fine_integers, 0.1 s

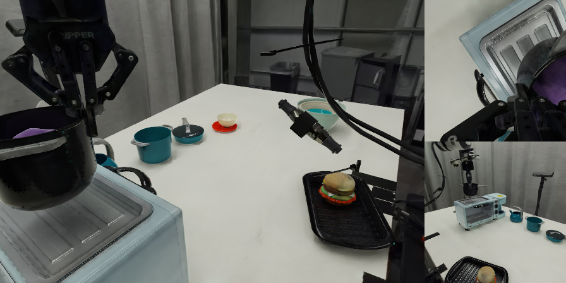R 581 328 317, 2 3 -100, 58 81 4, 5. Camera 294 501 445, 49 -74 -45, -84 -54 -3
58094,32786,31720,9593,29796,612,479

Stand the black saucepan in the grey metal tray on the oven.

58229,32735,31682,9628,29829,646,0
